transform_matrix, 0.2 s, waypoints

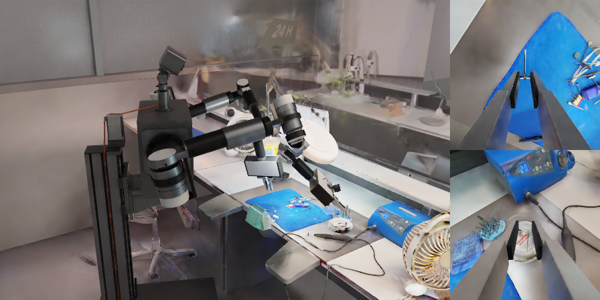R 723 -132 89, 69 -21 -69, -29 -96 -1, 16. L 512 172 50, 28 20 -94, 83 -53 13, 13. Base. Camera 57 -1515 861, 14 93 -34, 99 -15 0
right matrix: 0.661 -0.294 0.690 0.723 -0.210 -0.956 -0.206 -0.132 0.720 -0.009 -0.693 0.089; gripper: 0.016
left matrix: 0.477 0.834 0.277 0.512 0.822 -0.535 0.196 0.172 0.311 0.134 -0.941 0.050; gripper: 0.013
base: 0.000 0.000 0.000

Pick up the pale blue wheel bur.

right matrix: 0.660 -0.294 0.691 0.723 -0.210 -0.956 -0.206 -0.132 0.721 -0.009 -0.693 0.089
left matrix: 0.480 0.828 0.290 0.501 0.849 -0.521 0.084 0.191 0.221 0.206 -0.953 0.068; gripper: 0.006
